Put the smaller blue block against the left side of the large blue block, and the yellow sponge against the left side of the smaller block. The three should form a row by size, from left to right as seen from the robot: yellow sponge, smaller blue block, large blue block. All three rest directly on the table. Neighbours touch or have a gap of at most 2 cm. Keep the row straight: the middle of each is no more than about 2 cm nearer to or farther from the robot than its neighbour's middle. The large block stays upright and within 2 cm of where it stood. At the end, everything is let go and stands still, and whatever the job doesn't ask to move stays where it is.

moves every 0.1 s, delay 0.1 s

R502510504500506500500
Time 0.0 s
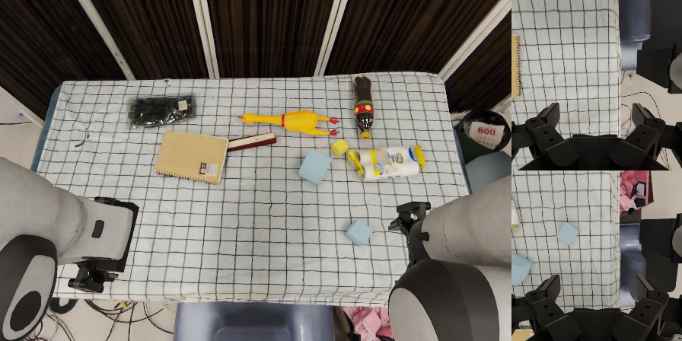C568 R561636261498600499495499400085e557551144 L436639264498600497493497400085e432551148

R503520508500512500500
R506537515500513499493
R507546519500513499493
R509554523500513499491
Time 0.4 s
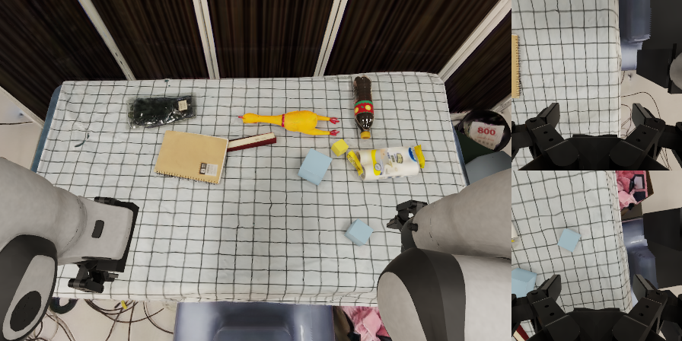C568 R563649266498600499476499403078e556548154 L436639264498600497493497400085e432551148

R510556525500513499500
R510557526501513499493
R510557525501513499500
R509552522500513499500
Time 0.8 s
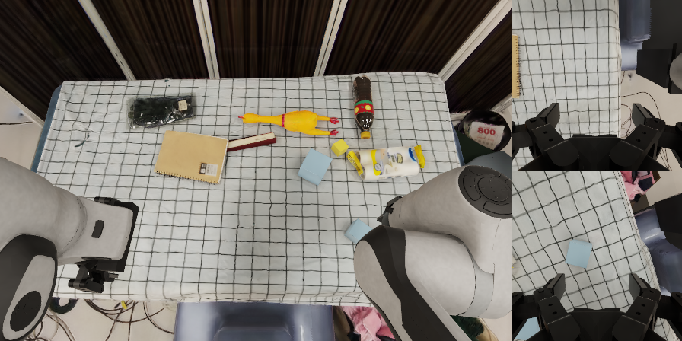C568 R567673275499600500457500410070e558544178 L436639264498600497493497400085e432551148

R508546521500513499500
R506533517500513499500
R505524512501513499500
R503510506500508499500
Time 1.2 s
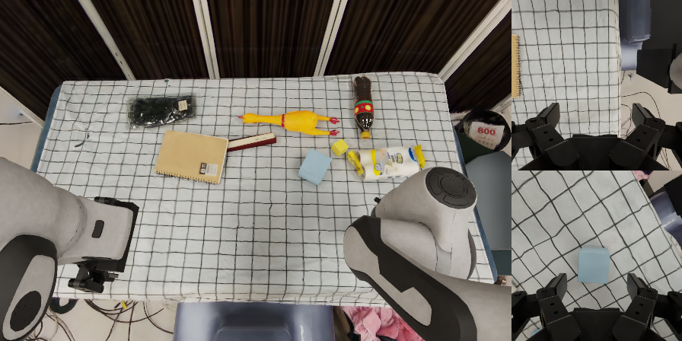C568 R570689282500600500439500421070e560546197 L436639264498600497493497400085e432551148

R501502503
hold
hold
hold
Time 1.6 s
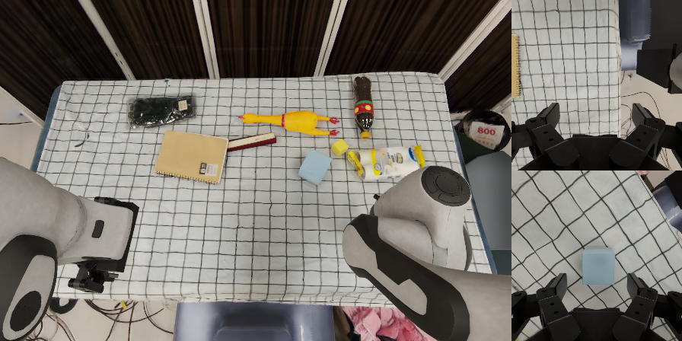C568 R570689283500600500439500421070e561547200 L436639264498600497493497400085e432551148

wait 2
R499512500
R498523500
R498536501
R499538502
